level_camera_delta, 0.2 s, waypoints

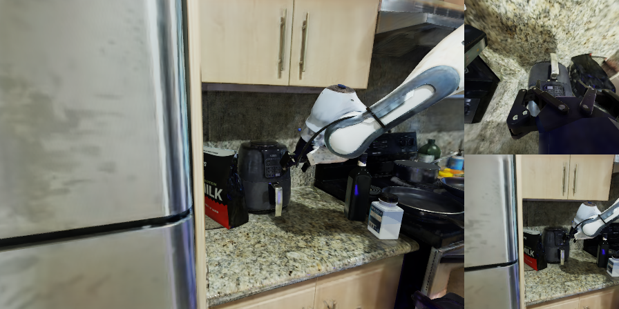R 238 235 738, -17 86 49, -95 0 -32, 87. Camera 439, 0 22 98, 100 0 0

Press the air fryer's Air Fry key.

done
